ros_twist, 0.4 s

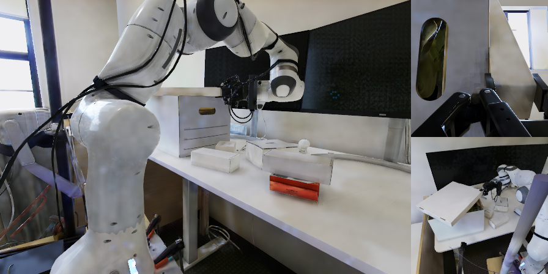R 496 306 282, -63 78 -1, 0 0 100, 39. Camera -60 -428 253, 54 82 -19, 83 -55 0

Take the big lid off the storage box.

twist: {linear: {x: -0.106, y: -0.252, z: 0.112}, angular: {x: -0.10, y: 0.08, z: -0.71}}
gripper: {position: 0.020}
